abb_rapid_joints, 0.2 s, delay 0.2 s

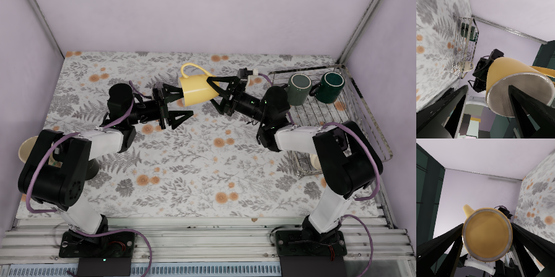R joints 27 100 47 63 -39 87, 369 -6 273, 41 90 14, 21 6 -98, 70. L joints -17 93 41 50 57 -106, 340 56 239, 28 -96 -1, 28 7 96, 71. Camera -187 37 939, 51 -5 -86, -1 -100 4
T_ROB_R: MoveAbsJ [26.9,99.8,47.1,63.4,-38.9,86.9], vmax, fine, tool0;
T_ROB_R: g_MoveTo 70.2;
T_ROB_L: MoveAbsJ [-16.8,92.9,41.5,50.2,57.4,-105.8], vmax, fine, tool0;
T_ROB_L: g_MoveTo 71.3;

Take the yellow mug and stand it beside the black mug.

T_ROB_R: MoveAbsJ [27.0,98.7,47.0,63.6,-38.4,86.7], vmax, fine, tool0;
T_ROB_R: g_MoveTo 29.7;
T_ROB_L: MoveAbsJ [-17.2,94.6,43.2,50.4,57.2,-104.6], vmax, fine, tool0;
T_ROB_L: g_MoveTo 72.0;
